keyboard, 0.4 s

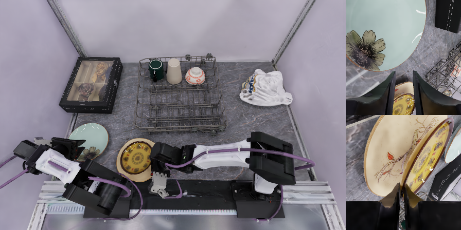R -111 784 234, -64 77 6, -76 -64 8, 5. L -412 742 283, -7 76 65, 20 -63 75, 25. Camera 853, -2 87 49, 100 3 0

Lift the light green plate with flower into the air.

R> a1 f1 x5 L> a10 f10 s32 q8 l3 x1
